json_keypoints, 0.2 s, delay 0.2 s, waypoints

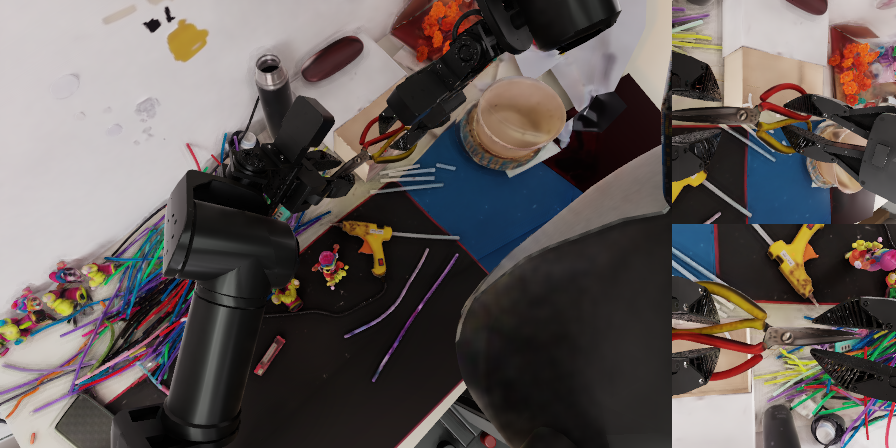R 360 -123 159, 26 25 -93, 97 -5 26, 22. L 365 -10 172, -3 -71 -70, -100 3 0, 28. Camera 159 195 754, 23 -21 -95, -68 -73 0
{"right": {"points": [328.7, -153.3, 270.6, 339.5, -122.1, 153.3, 380.4, -124.2, 164.2]}, "left": {"points": [368.1, 75.8, 256.2, 341.0, -8.7, 171.9, 389.0, -10.3, 171.8]}}

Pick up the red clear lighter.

{"right": {"points": [328.3, -154.9, 270.7, 350.2, -124.3, 156.4, 369.5, -125.3, 161.5]}, "left": {"points": [368.1, 81.1, 260.6, 339.9, -3.1, 176.1, 390.0, -4.8, 176.0]}}
